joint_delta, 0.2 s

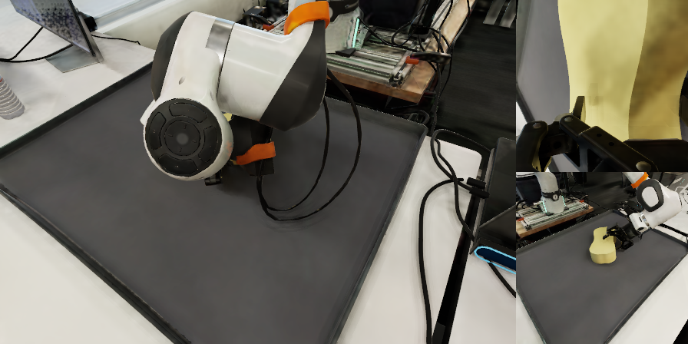R joints 8 58 6 -69 -28 83 70, 574 10 51, -54 -51 -67, 50 45 -74, 89. Camera 883 367 452, -54 -43 -73, -57 82 -6

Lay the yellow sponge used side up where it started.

R488452514470523531497499
